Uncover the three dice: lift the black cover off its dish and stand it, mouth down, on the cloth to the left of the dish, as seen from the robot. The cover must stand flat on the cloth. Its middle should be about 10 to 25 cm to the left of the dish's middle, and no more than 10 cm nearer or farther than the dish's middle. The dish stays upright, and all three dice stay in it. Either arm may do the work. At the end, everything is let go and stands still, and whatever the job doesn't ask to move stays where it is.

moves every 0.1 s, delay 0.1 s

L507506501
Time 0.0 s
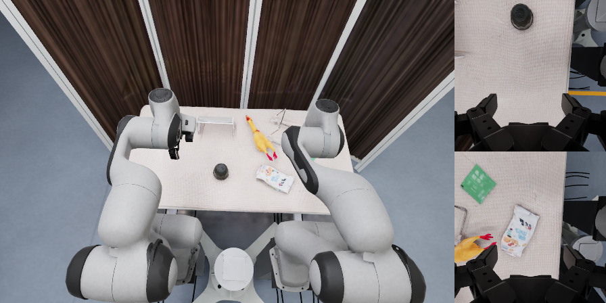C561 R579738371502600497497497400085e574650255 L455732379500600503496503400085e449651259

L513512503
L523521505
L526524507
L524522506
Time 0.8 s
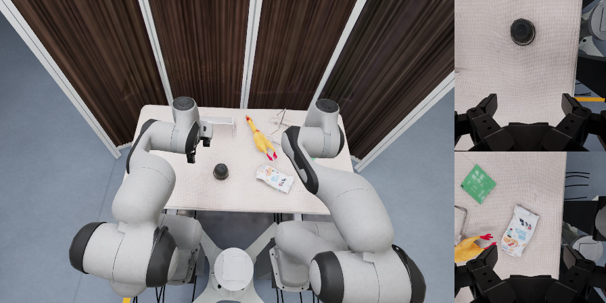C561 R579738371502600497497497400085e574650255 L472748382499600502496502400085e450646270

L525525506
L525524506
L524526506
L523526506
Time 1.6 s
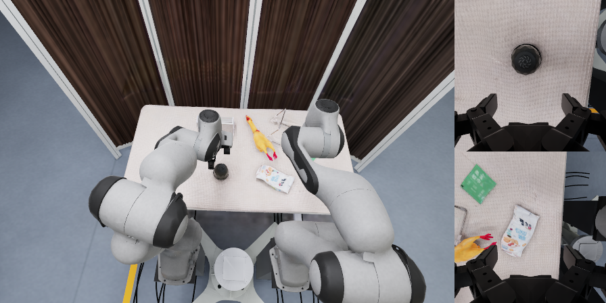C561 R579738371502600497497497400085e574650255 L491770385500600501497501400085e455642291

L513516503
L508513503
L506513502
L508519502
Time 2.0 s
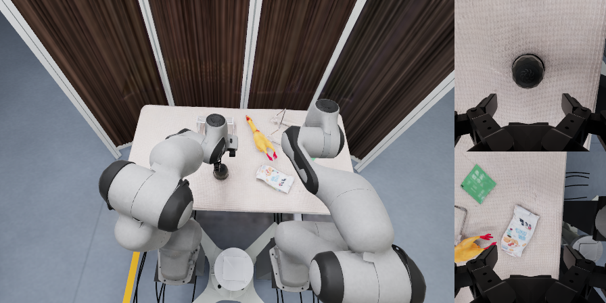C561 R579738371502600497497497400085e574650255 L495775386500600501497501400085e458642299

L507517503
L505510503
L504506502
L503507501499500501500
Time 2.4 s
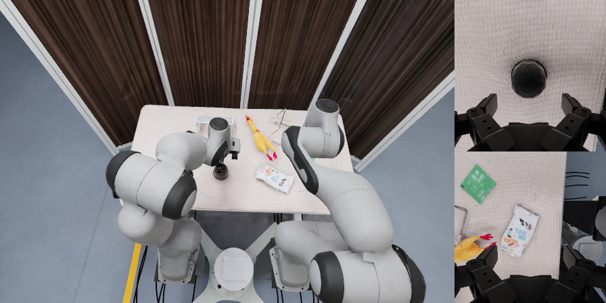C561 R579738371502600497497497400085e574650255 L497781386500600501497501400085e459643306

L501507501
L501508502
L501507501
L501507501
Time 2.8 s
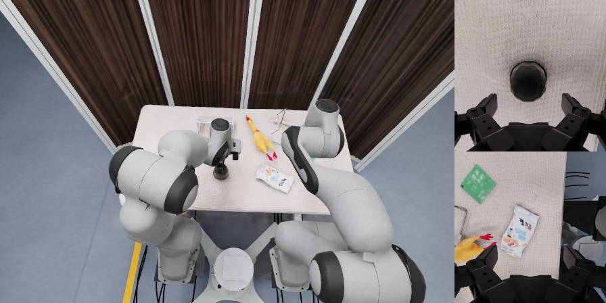C561 R579738371502600497497497400085e574650255 L498784387500600500497500400085e460644309

L501505501
L500502501
hold
hold
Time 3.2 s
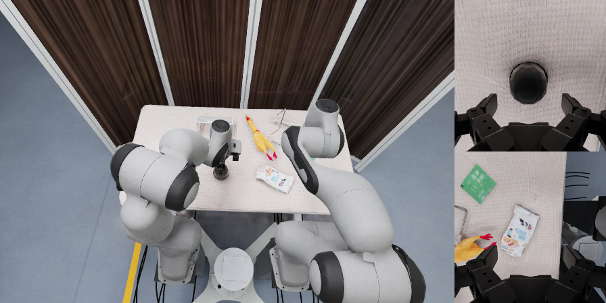C561 R579738371502600497497497400085e574650255 L498785387500600500497500400085e460644312

hold
L500510501
L500521502
L500529501
L500525501
L499517502
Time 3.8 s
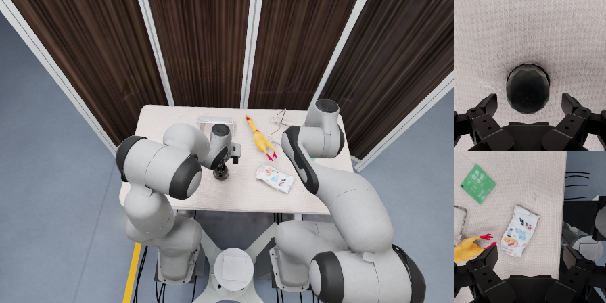C561 R579738371502600497497497400085e574650255 L498795387500600500497500400085e461646319

L499513502
L500511501
L501509501
L501507501
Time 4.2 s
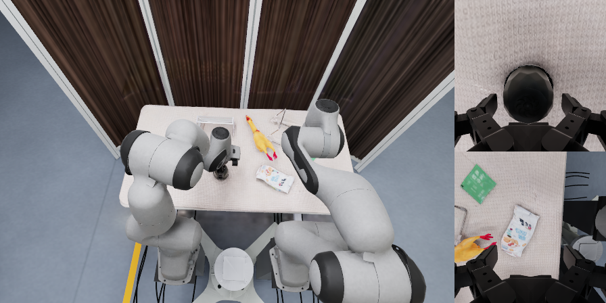C561 R579738371502600497497497400085e574650255 L498799387500600500497500400085e462648324

L500508501
L500509500
L500508500
L500505501
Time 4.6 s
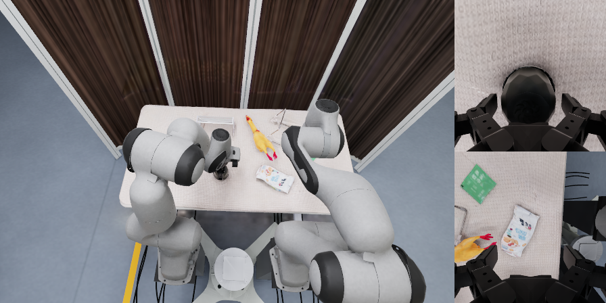C561 R579738371502600497497497400085e574650255 L498802387500600500497500400085e462649327

L500503501
L500502501
L500502500500500500460
L500502500500500500460
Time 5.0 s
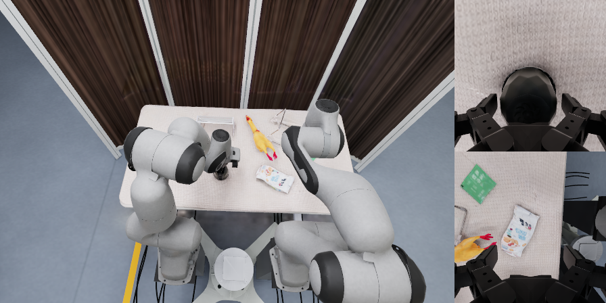C561 R579738371502600497497497400085e574650255 L498803387500600500497500400082e463650328

L500502501500500500460
L500501501500500500460
L500502500500500500460
L500502500500500500460
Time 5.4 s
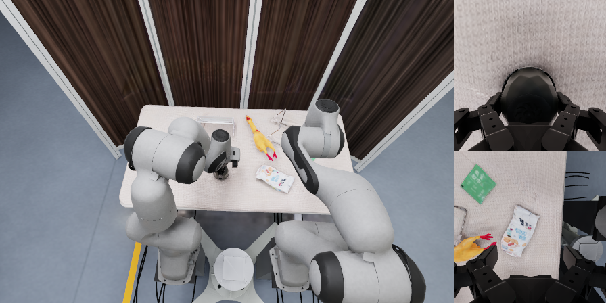C561 R579738371502600497497497400085e574650255 L498803387500600500497500400068e463650328

L500501500500500500460
L500493500
L500484500
L489473500
L477468499
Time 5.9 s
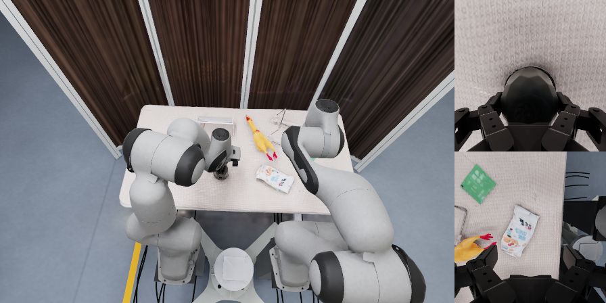C561 R579738371502600497497497400085e574650255 L498799388500600500497500400068e462648325

L465480498
L464492498
L464500499
L479499501
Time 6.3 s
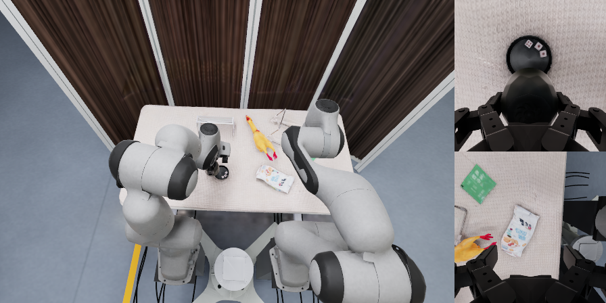C561 R579738371502600497497497400085e574650255 L482793388499600500497500400068e458645315

L479500500
L475504499
L463506500
L475504501
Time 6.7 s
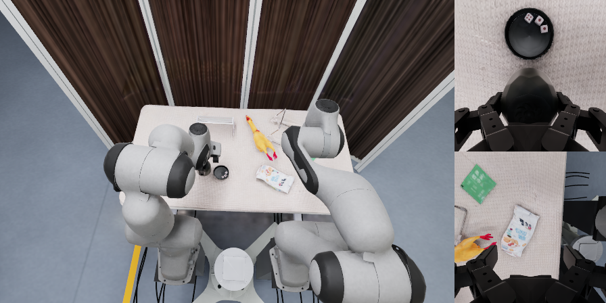C561 R579738371502600497497497400085e574650255 L471794388499600500497500400068e456645315

L486507501
L488510501
L481512501
L483509501
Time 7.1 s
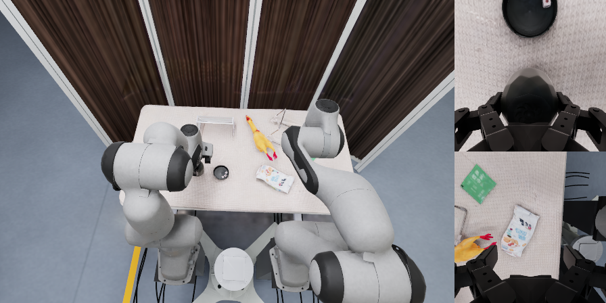C561 R579738371502600497497497400085e574650255 L464797389500600500497500400068e454645318

L490506500
L494504500
L495505500
L497506500
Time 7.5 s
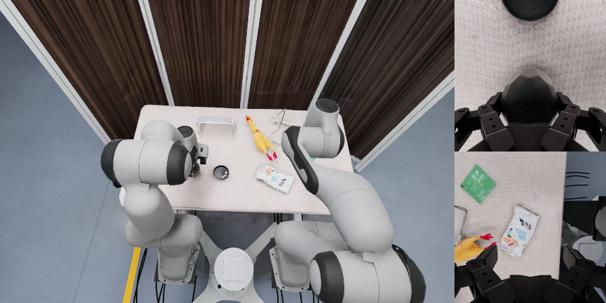C561 R579738371502600497497497400085e574650255 L461799389500600500497500400068e453646322

L498507500
L497507501
L497506501
L498504501
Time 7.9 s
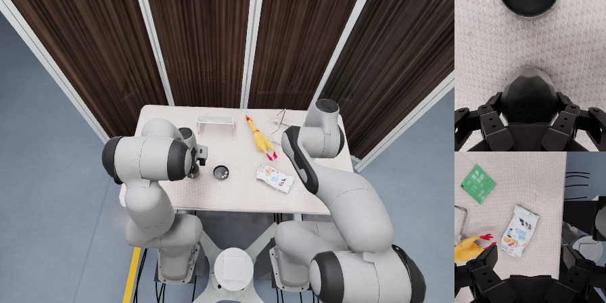C561 R579738371502600497497497400085e574650255 L461802389500600500497500400068e453647324

L499502501
hold
hold
hold
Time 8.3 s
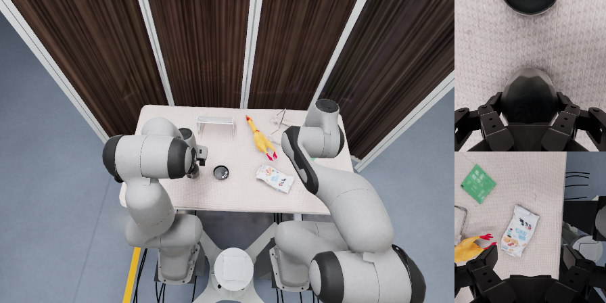C561 R579738371502600497497497400085e574650255 L460803389500600500497500400068e453648326

hold
L499501500
L500503500
L500505500
L500505501
L500504501
L500504500
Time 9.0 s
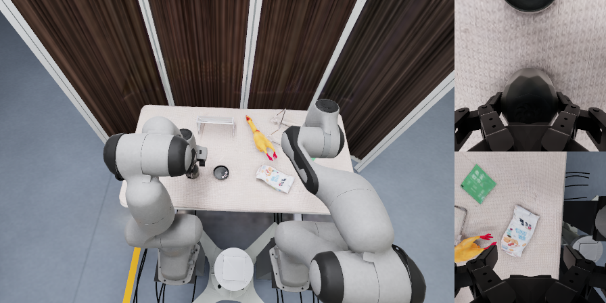C561 R579738371502600497497497400085e574650255 L460805389500600500497500400068e453648327

L501505500
L500500500
hold
L500499500
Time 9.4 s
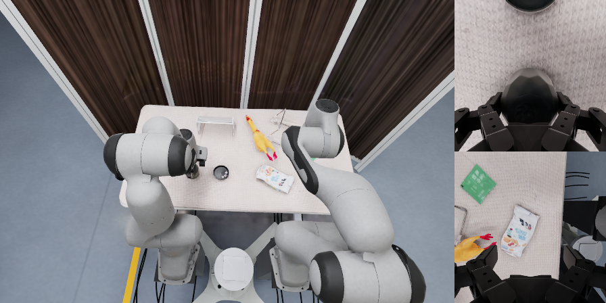C561 R579738371502600497497497400085e574650255 L460805389499600500497500400068e453648327

hold
L500499499500500500518
L500499499500500500518
L500498499500500500518
L500496500500500500517
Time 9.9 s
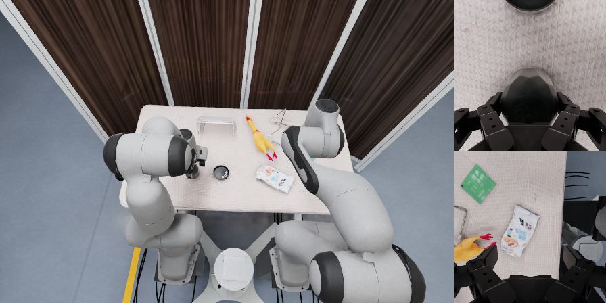C561 R579738371502600497497497400085e574650255 L460804389499600500497500400072e453648327

L500486500500500500509
L501477499
L501463499
L500456498
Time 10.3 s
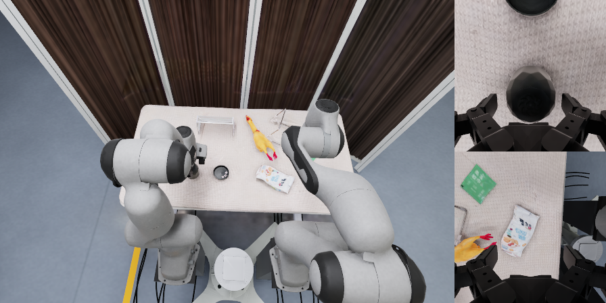C561 R579738371502600497497497400085e574650255 L460796389499600500497500400085e453645317

L500461499
L500470498
L501488498
L501497500
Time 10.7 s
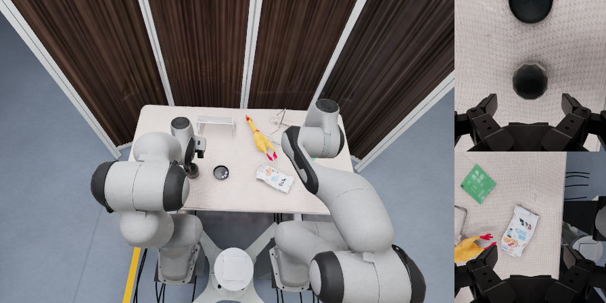C561 R579738371502600497497497400085e574650255 L460783389499600500497500400085e454642303

L501502500
L501502501
hold
hold
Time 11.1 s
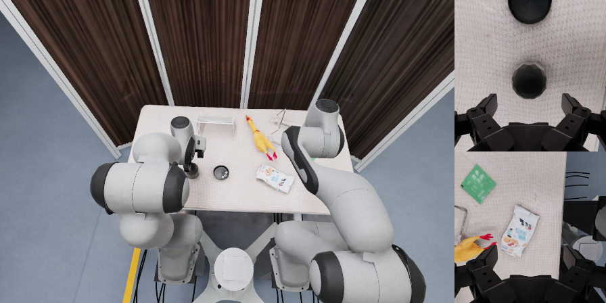C561 R579738371502600497497497400085e574650255 L460783389499600500497500400085e454642303

hold
hold
hold
hold
hold
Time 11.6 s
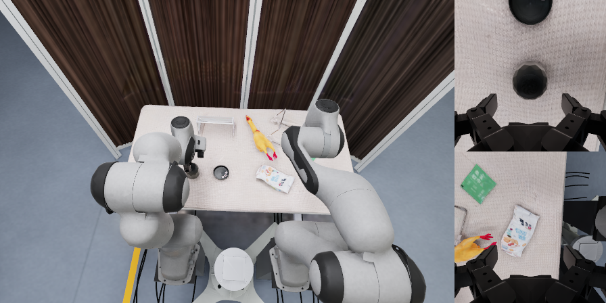C561 R579738371502600497497497400085e574650255 L460783389499600500497500400085e454642303

hold
hold
hold
hold
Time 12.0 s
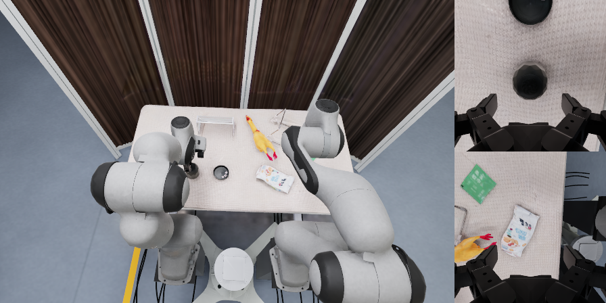C561 R579738371502600497497497400085e574650255 L460783389499600500497500400085e454642303

hold
hold
hold
hold
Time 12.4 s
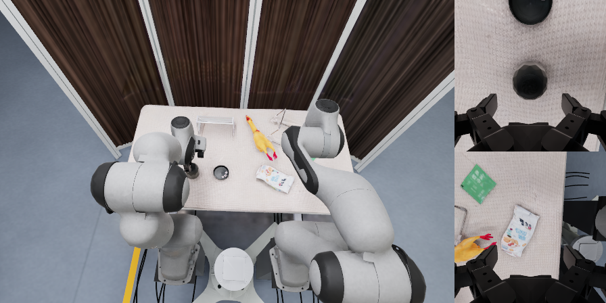C561 R579738371502600497497497400085e574650255 L460783389499600500497500400085e454642303

done
